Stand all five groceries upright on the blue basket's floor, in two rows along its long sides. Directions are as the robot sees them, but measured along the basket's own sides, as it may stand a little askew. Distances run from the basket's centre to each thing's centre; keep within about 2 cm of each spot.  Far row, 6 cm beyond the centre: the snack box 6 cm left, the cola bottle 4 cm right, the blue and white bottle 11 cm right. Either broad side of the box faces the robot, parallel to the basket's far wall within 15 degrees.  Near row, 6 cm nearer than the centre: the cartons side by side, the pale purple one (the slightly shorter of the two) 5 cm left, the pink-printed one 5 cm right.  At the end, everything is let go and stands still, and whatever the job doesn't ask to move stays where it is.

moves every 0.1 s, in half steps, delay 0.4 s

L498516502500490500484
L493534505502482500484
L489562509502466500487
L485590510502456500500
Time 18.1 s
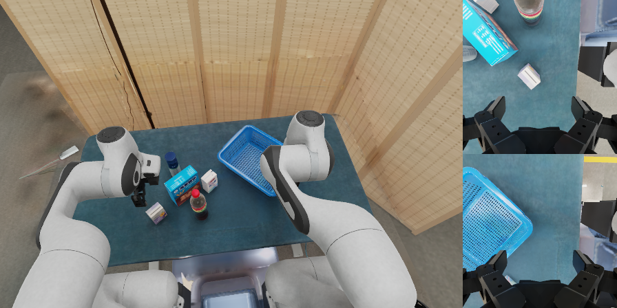C556 R544708367499600503510503400085e554626247 L419713355499600497507497400085e430625239

L481606510500448500500
L483614510500444500500
L483614510500444498500
L484612512500442498500
L484610512500442498500
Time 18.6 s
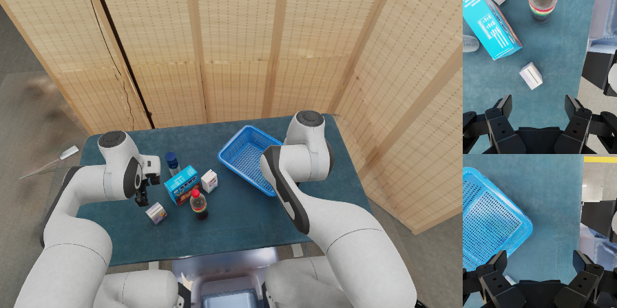C556 R544708367499600503510503400085e554626247 L417719356499600499522500402069e430624242

L485602510500446500500
L489580507498458500500
L493570505498468498500
L495560506500476498500
L496556504500480498500
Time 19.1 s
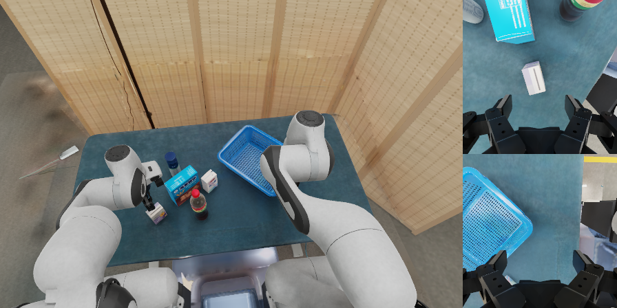C556 R544708367499600503510503400085e554626247 L414738358499600500553501415069e432620254

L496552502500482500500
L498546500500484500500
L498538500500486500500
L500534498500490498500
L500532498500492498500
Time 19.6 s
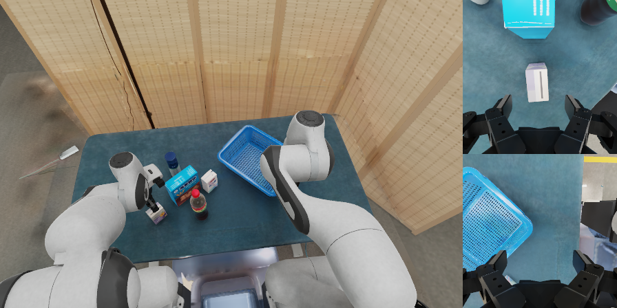C556 R544708367499600503510503400085e554626247 L412749360499600500567500425069e430618265

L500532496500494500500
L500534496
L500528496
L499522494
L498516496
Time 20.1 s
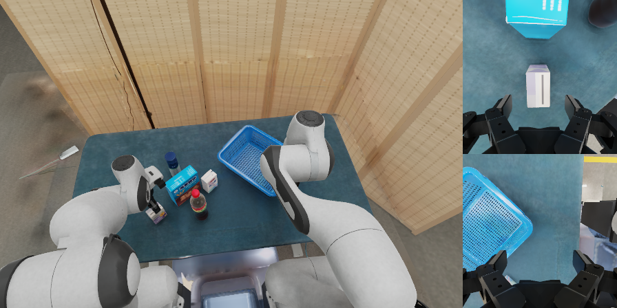C556 R544708367499600503510503400085e554626247 L412753360500600500570500429069e429618271

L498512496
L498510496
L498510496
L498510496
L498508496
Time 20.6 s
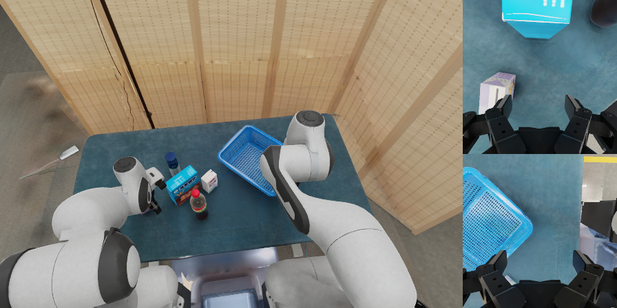C556 R544708367499600503510503400085e554626247 L412756360500600500570500429069e429617273

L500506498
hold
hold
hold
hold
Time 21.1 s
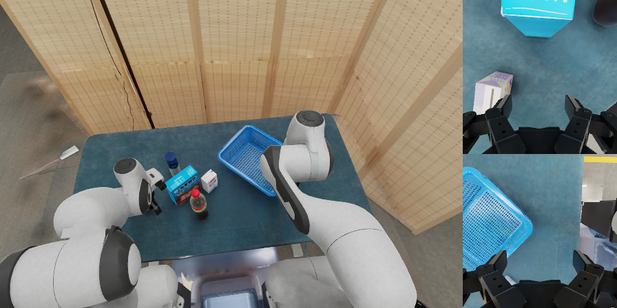C556 R544708367499600503510503400085e554626247 L412757360499600500572500430069e429617274

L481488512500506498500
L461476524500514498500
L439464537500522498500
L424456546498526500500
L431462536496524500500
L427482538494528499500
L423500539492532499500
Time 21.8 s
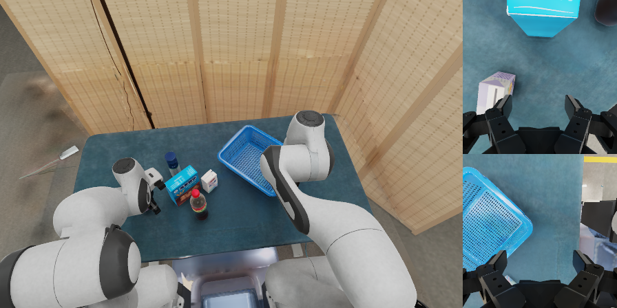C556 R544708367499600503510503400085e554626247 L410756361499600501570501429069e429617275

L438538527490526499500
L456562517490518499500
L473572509492512501500
L483570508494510501500
L485560508496510502500
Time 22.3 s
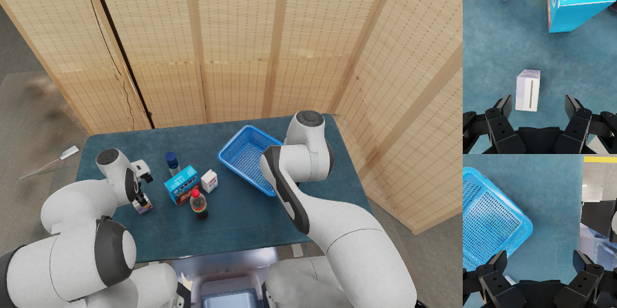C556 R544708367499600503510503400085e554626247 L398751369500600504560503420069e426618278

L485546510498508502500
L485536510498508502500
L485528510498508502500
L487522509498508502500
L487520509500508502500
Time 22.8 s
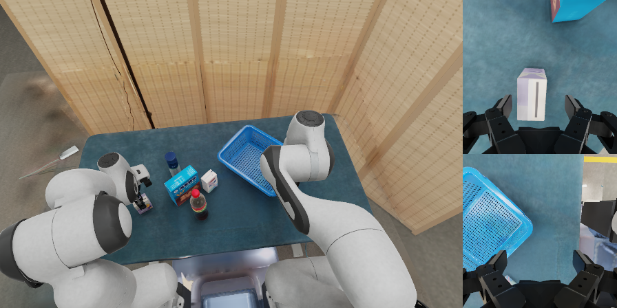C556 R544708367499600503510503400085e554626247 L395763369501600501558500418069e421619291

L487520509500508502500
L487518507500508502500
L487516507498508502500
L487512507498508502500
L487506507498508502500
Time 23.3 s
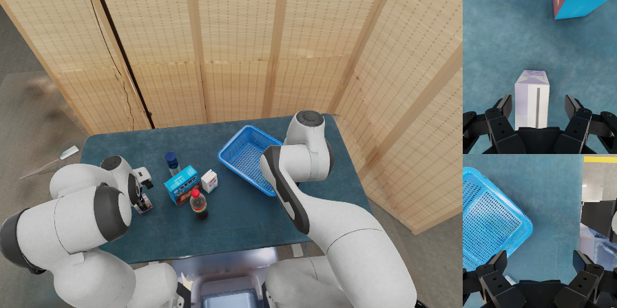C556 R544708367499600503510503400085e554626247 L395768370501600501558500418069e419621296

L487502509500508502500
L487500509500508502500
L487500507500508502500
L487500507500508502500
L487500505498506502500
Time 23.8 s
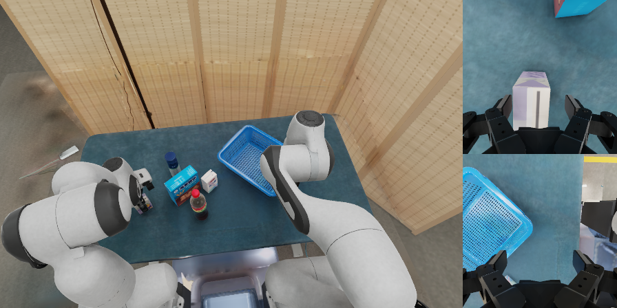C556 R544708367499600503510503400085e554626247 L395771370501600500558500418069e418622299

L492502503
hold
hold
L504500498
L504498498
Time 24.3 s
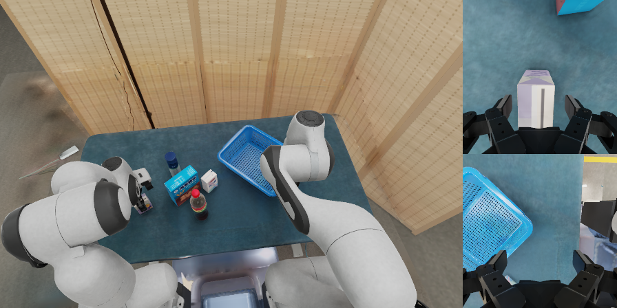C556 R544708367499600503510503400085e554626247 L394771371500600501556501417069e418622299

L502496498
L500496498
L500498496
L500498496
L500498496
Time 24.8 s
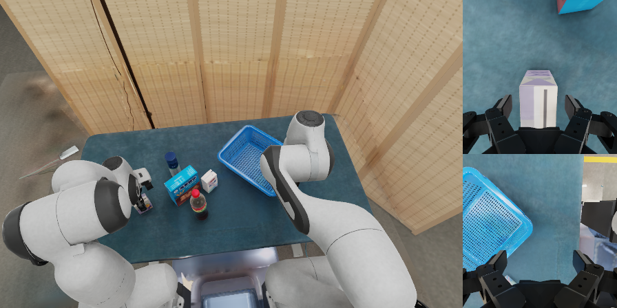C556 R544708367499600503510503400085e554626247 L394771371500600500555500416069e417622300

hold
hold
hold
hold
hold
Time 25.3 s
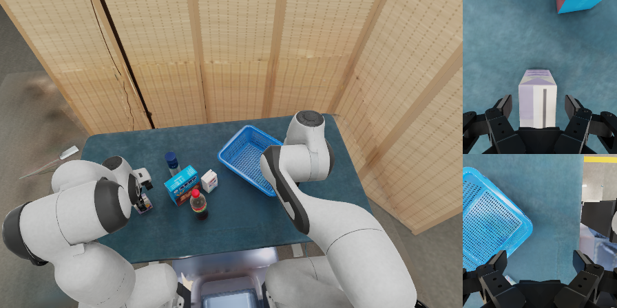C556 R544708367499600503510503400085e554626247 L394771371500600500555500416069e417622300

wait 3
L500496500502500500460
L500498500502500500460
L500498498500500500460
L500500498500500500460
L500502498500500500460
L500502498500500500461
L500502498500500500463
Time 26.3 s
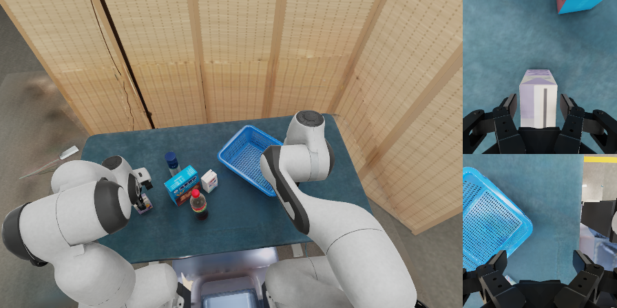C556 R544708367499600503510503400085e554626247 L393771371500600500555500416052e418622300

L500502498500500500463
L500502498500500500463
hold
hold
hold
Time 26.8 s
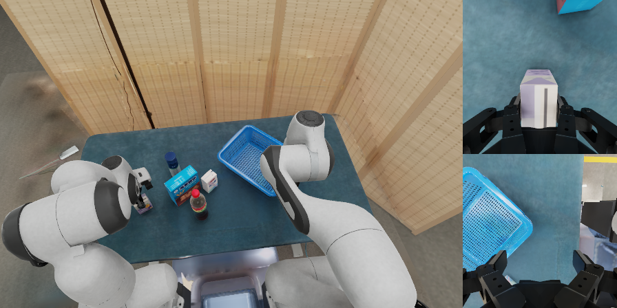C556 R544708367499600503510503400085e554626247 L393771371500600500555500416037e418622298

hold
L500488498
L500474498
L502444498
L504414504
L521386525502498500490
L541366543504496502490
L563362562504494502490
L580364574504494500490
L588372577502494500490
L588378577502492500490
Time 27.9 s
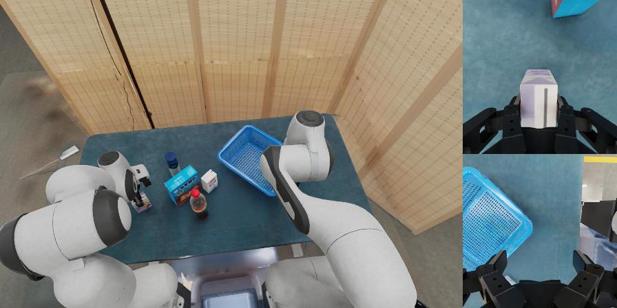C556 R544708367499600503510503400085e554626247 L394762371500600498555498417037e420620292

L590384577500490498490
L594386575500490498490
L594410573500490496490
L594432571500492496490
L593452567500492496490
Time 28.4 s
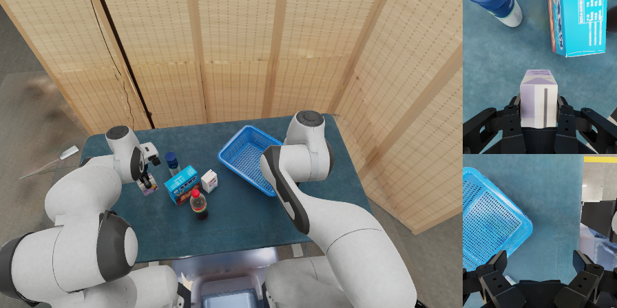C556 R544708367499600503510503400085e554626247 L409737383498600500558501419037e427618281

L593474567499492494490
L597488569499492494490
L599496570499492494490
L603502570497490494490
L603502568496490496490
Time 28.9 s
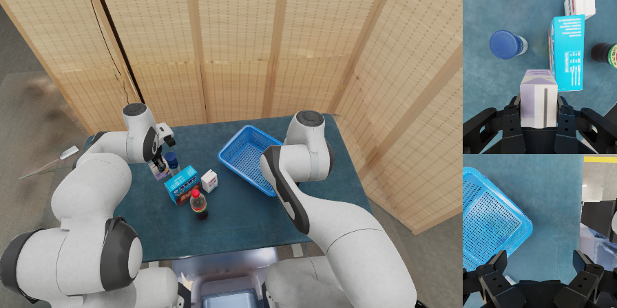C556 R544708367499600503510503400085e554626247 L424725392497600501562503421037e429618281

L603502568498492496490
L603502566498492498490
L601502564498492498490
L602502562498492498490
L602508560498492498490
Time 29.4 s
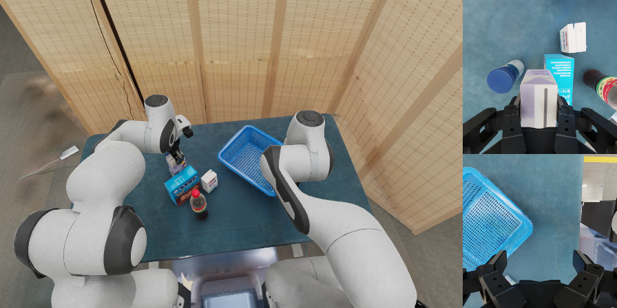C556 R544708367499600503510503400085e554626247 L440726401499600501566501425037e429619290

L602512558498494500490
L602516556498494500490
L605520552498494500490
L605522550498492498490
L605524548498492498490
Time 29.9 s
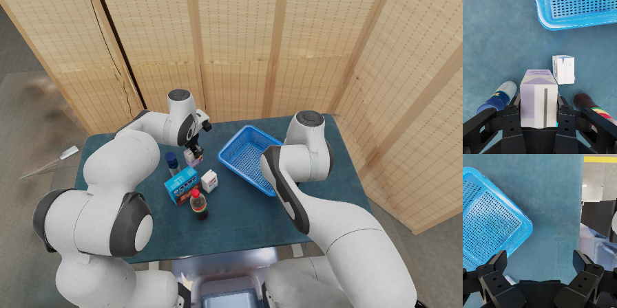C556 R544708367499600503510503400085e554626247 L456727408499600501569501427037e431621298

L605526548498492498490
L607526547498492500490
L608526545498492500490
L610526543498492500490
L610526541498494498490
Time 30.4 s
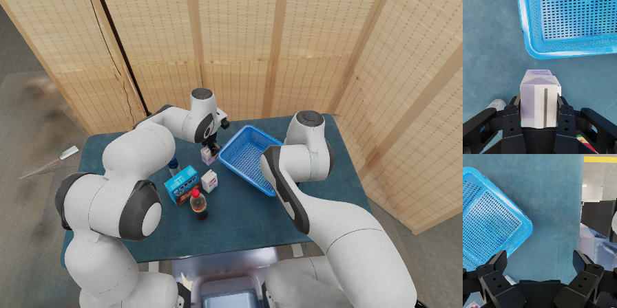C556 R544708367499600503510503400085e554626247 L472732413499600500572501430037e433626309

L610526539500494498490
L607534536500492498490
L605542532498492500490
L601548532498494500490
L587564530
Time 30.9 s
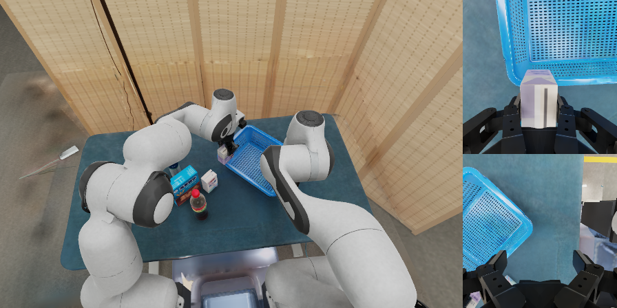C556 R544708367499600503510503400085e554626247 L489737417499600500574501433037e438632318

L575576529500494500490
L563584527
L549576528
L539566529
L524558523504498496490
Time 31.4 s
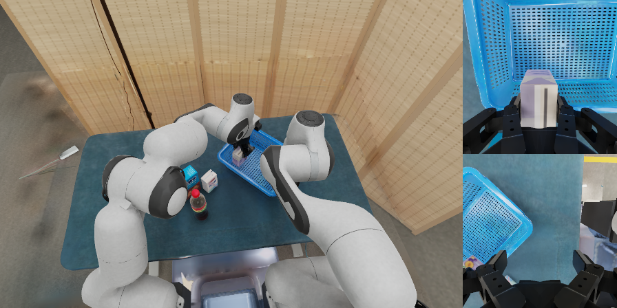C556 R544708367499600503510503400085e554626247 L505746419499600499577500436037e444639326

L516550518504498496490
L511542513506498497490
L511536509506500497490
L511530505506500497490
L512526501506500497490
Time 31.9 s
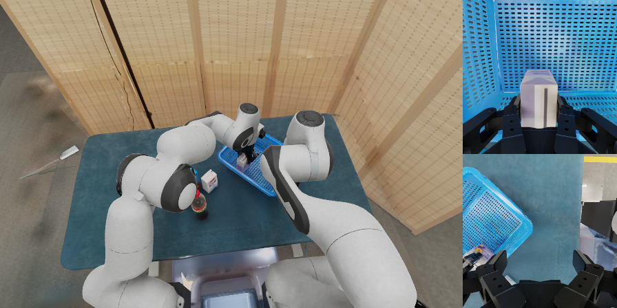C556 R544708367499600503510503400085e554626247 L509760419498600497578500437037e448646332

L512522501506500497490
L514520504506500497490
L513520506506500497490
L515522506
L515522508
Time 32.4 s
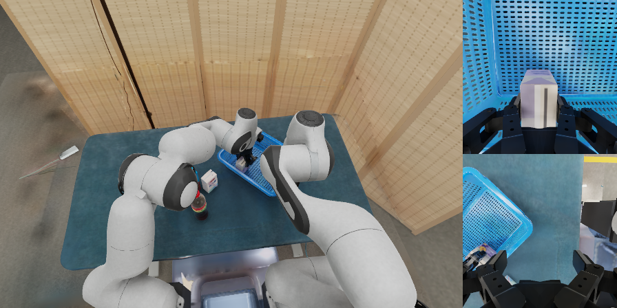C556 R544708367499600503510503400085e554626247 L508766419498600497578500437037e448648334

L515518508
L515514508
L515510506
L515508508
L513506506
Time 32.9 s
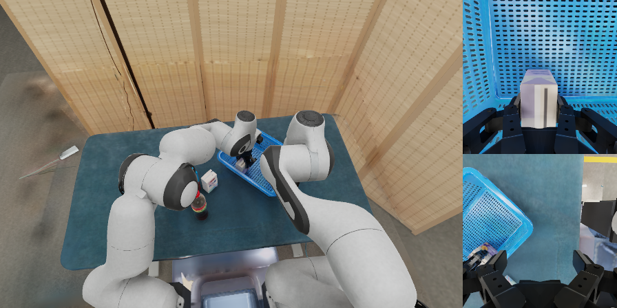C556 R544708367499600503510503400085e554626247 L507768419499600498578500437037e448649334

L511504505
L506500505
L504500504
hold
hold
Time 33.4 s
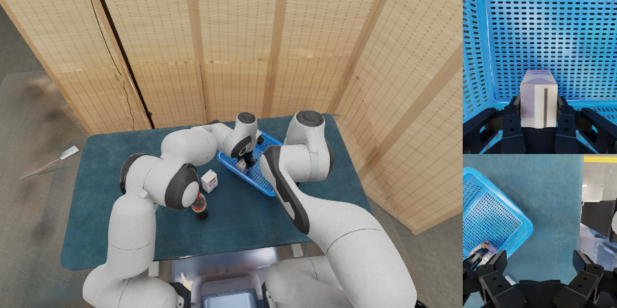C556 R544708367499600503510503400085e554626247 L509769419500600500578500437037e449649335

hold
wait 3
L502502502498500500532
L500504502498500500532
L500502500498500500532
R500500500498500500500 L500502498498500500524
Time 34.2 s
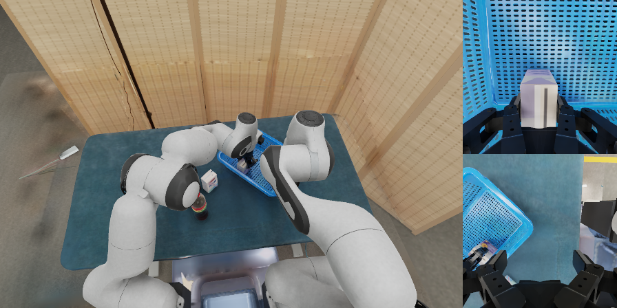C556 R544708367499600503510503400085e554626247 L509769420500600500578500437037e449649335

R475506505498496498500 L498492496498500502516
R453512509496492498500 L498480496498500502508
R426518516496488498500 L499452494
R409522522496486500500 L497428492
R408522526498486502500 L484406482
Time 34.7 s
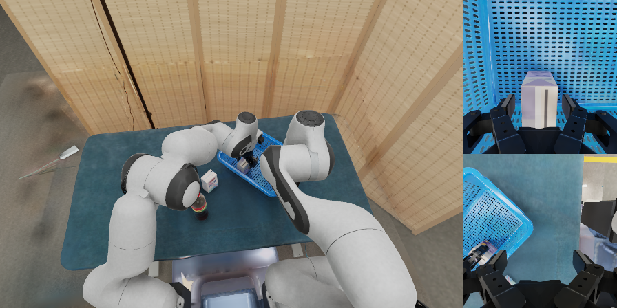C556 R544708367499600503510503401085e555626247 L509769420500600501578500437065e449649335

R414520526498488502500 L473392473494500501500
R425518524498492502500 L466394466492500501500
R429516524496492502500 L441418455492502501516
R429516522496492502500 L418444444492504501516
R429516524498492502500 L401464434490504501513
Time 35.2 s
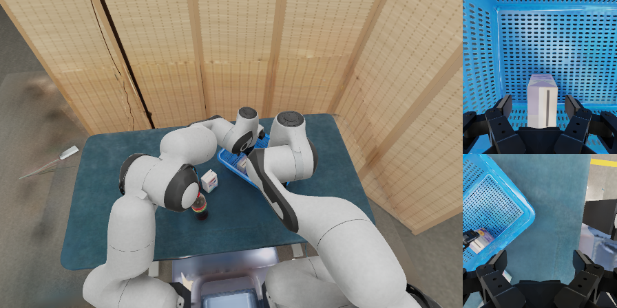C556 R531711368501600502520501402085e555624252 L510759423500600503578502438069e448646332

R427518524498492502500 L391472429490504501505
R427518522498492502500 L389472429492504499500
R425518522498492502500 L393470429494506499500
R425518522498492502500 L397470430496506498500
R425518522498492502500 L399470430496506498500
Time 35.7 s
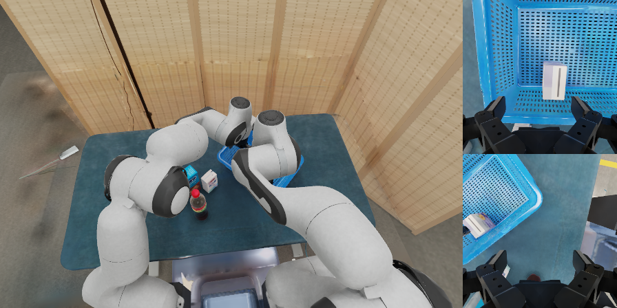C556 R521714371501600501526500403085e554621258 L500748422499600503579502439084e444639326

R425518522498492502500 L399472432
R425518522498492504500 L399472434
R425518522498492504500 L399474436
R425518522500494504500 L399474436
R423518521500494502500 L401474434
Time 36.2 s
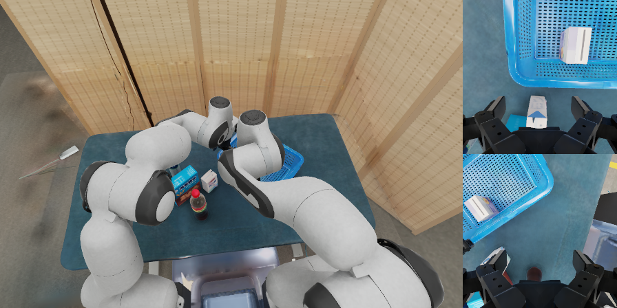C556 R509716373502600500534500406085e552619266 L480744415499600500579501439084e437630316

R423518519498492502500 L401474434
R423520519498492502500 L403476434
R423520521498492502500 L403476436
R425520522498492502500 L403476436
R425520522498492502500 L405478437
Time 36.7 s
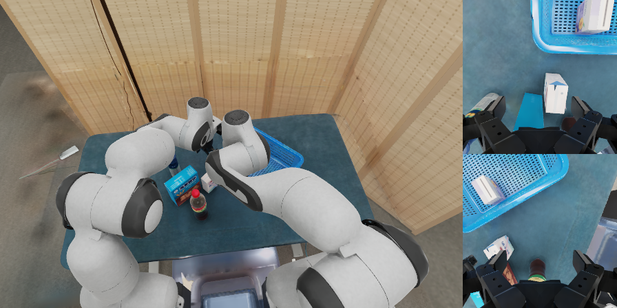C556 R499719375501600501539500408085e549618273 L464740410498600500579501438084e433625308

R425520524500492502500 L407478435
R427520524500492502500 L407478435
R427520524500492500500 L409478435
R429520524500492500500 L409478433
R429520524500490498500 L411478433
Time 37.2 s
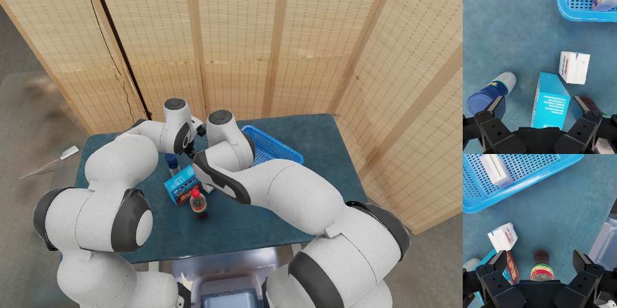C556 R487721377501600500545500411085e546618281 L446735405498600500579501438084e429621298

R429520526500490498500 L411478431496504496500
R429520526502490498500 L413478430496504496500
R429520526502490498500 L413476430494504495500
R429522526502490498500 L416476428494504495500
R427522526502490498500 L417478430494504495500
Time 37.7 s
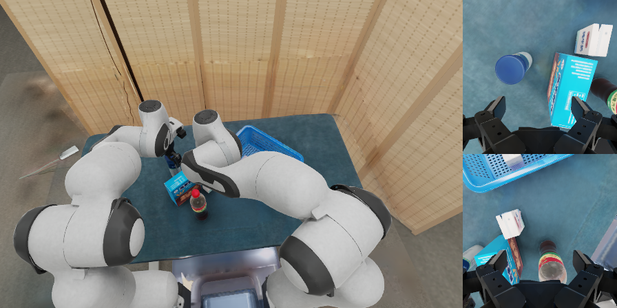C556 R476724379499600499551500414085e542618289 L428731400498600502579503438084e427619290

R427522526500492498500 L419478430494504495500
R427520526500492498500 L419480430494504495500
R427520526500490500500 L419480430494504495500
R427520526502490498500 L419480432494506497500
R429520524502490498500 L421480433494506497500
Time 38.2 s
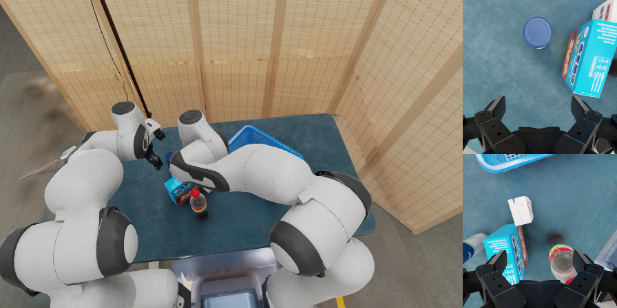C556 R464726381500600499557500418085e538620297 L410726394498600502579503439084e425618283

R445516520502494498500 L448488442494506497500
R441520519500494498500 L454488444494506497500
R441520521500494498500 L462490447492506497500
R439520521500492498500 L462490447492506497500
R452518517 L471492454492506499500
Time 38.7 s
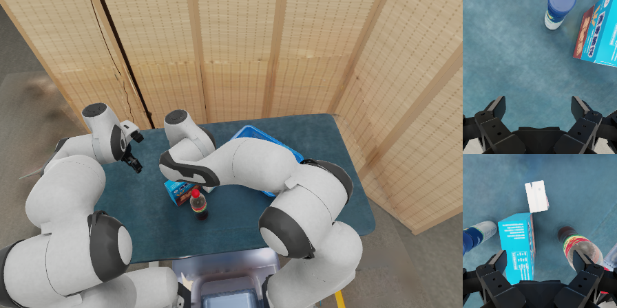C556 R453729384500600500563500422085e533623306 L393722389499600503580503439084e424618279

R462524514 L479492459494506499500
R473526511 L488494464494506497500
R479528510 L494494465494506497500
R479526510502498498500 L496496465494506497500
R479524510 L496496467492506497500
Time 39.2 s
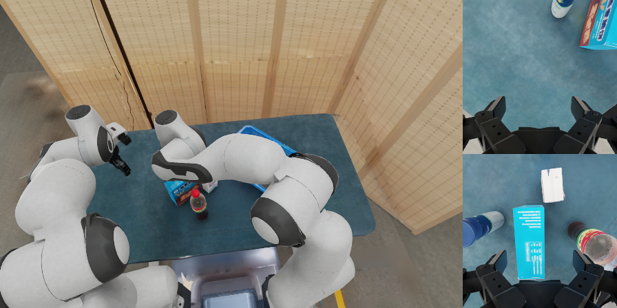C556 R445732386499600499566500425085e529626312 L385721385499600503580503440084e423618277

R479522512 L496496467492506497500
R479522512 L496496467492506497500
R479520512 L496496467494506497500
R481516510 L497496470494506497500
R483512510 L499496470494506497500
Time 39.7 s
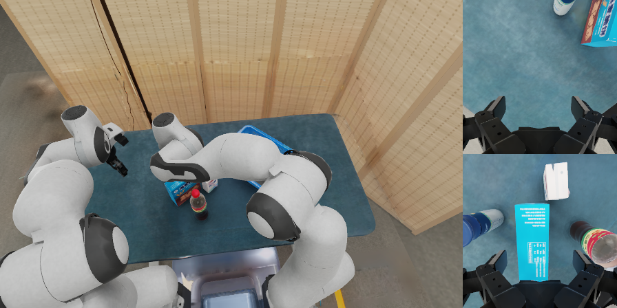C556 R443736386500600499567499426085e527628315 L383720384499600503579503439084e423617276

R485508510 L501496470494506497500
R487506511 L501496470494506497500
R487504511 L503496470494506497500
R487504509 L503496474494504497500
R489506507 L504498482
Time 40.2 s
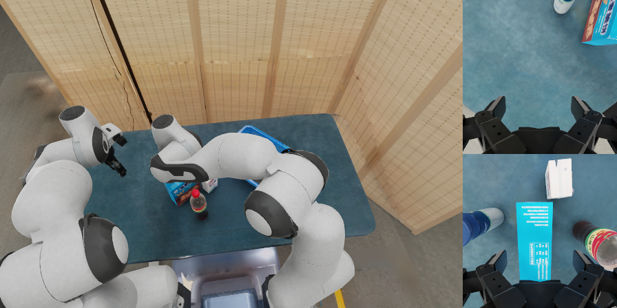C556 R442738386500600498568499426085e526629316 L382720384499600503579503439084e423617276

R491504505 L505502489
R496504504 L505504494
L504506496
L504504498
hold
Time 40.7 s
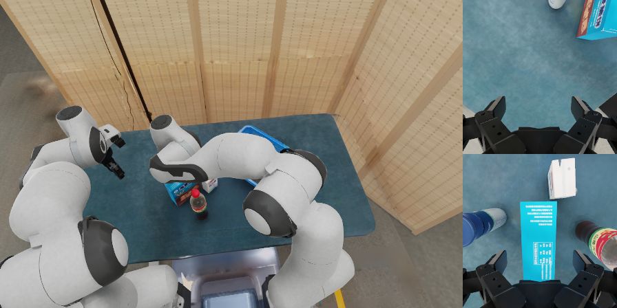C556 R441738387500600500567500426085e526629317 L381719381500600500578500437084e423617275

R504498500
R504498500
R504498498
R504498498
hold
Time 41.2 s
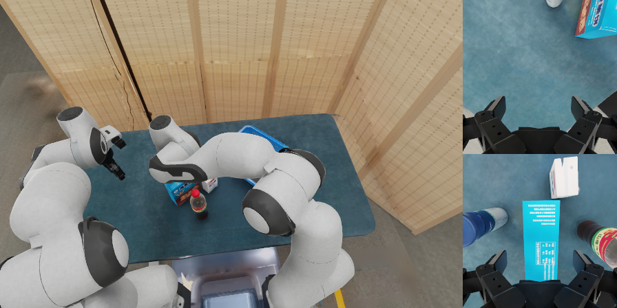C556 R440739388500600500567500426085e525630318 L382720380500600499578499437084e424617275

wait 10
R502502496
hold
hold
hold
hold
hold
hold
R500522500
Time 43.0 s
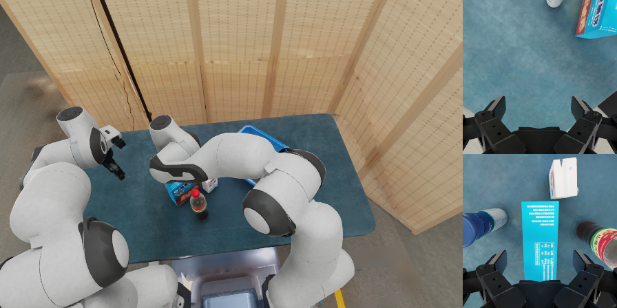C556 R440739388500600500567500426085e525629318 L382719380500600500578500437084e424617274

R502540500
R500544500
R498550504
R493550505
R491548507
R491544507
R489538509
R489532509
R489530509
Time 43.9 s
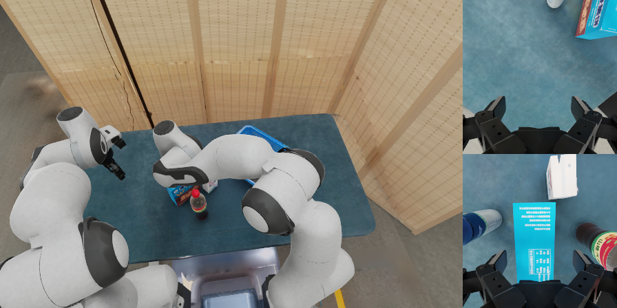C556 R442745387500600500567500426085e525630319 L382719380500600500578500437084e424617275

R489526509
R489526507
R491524507
R491522507
R491518507
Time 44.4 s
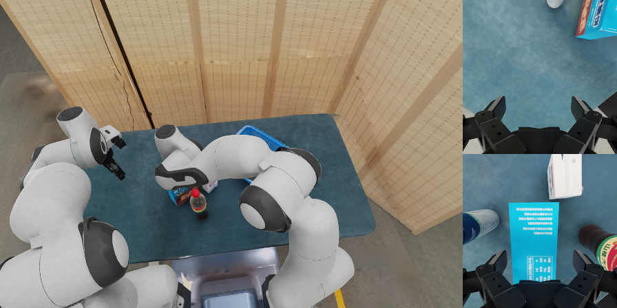C556 R442750387500600499568499427085e524632320 L382719380500600500578500437084e424617275

R491514509
R489512509
R489512509
R489512507
R491508505
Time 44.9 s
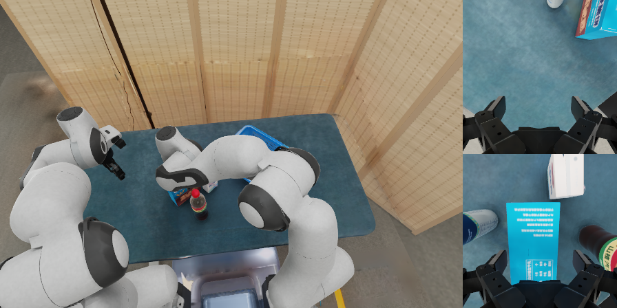C556 R442751387500600499568499427085e523632321 L382719380500600500578500437084e424617275

R493504507
R493498507
R495496506
R498496502
hold
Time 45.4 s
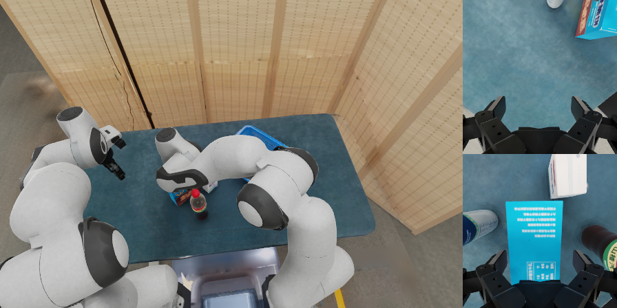C556 R441753387500600500567500426085e523633322 L382719380500600500578500437084e424617275

hold
R502500496
R504500498
R504500498
R504500498
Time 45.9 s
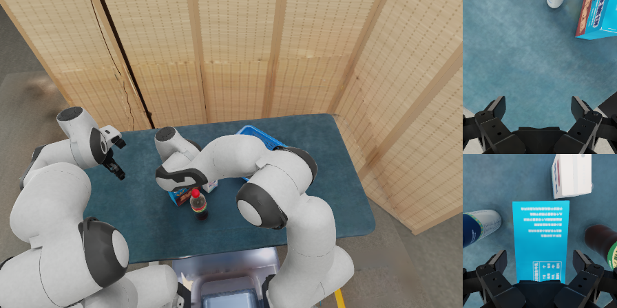C556 R440753388500600500567500426085e522633323 L382719380500600500578500437084e424617275

R504500498
hold
R502500498498500500460
R502500498500500500460
R500500500500500500460
R500498500500500500460
R500498500500500500460
R500498500500500500460
R500500498500500500460
R500502498500500500460
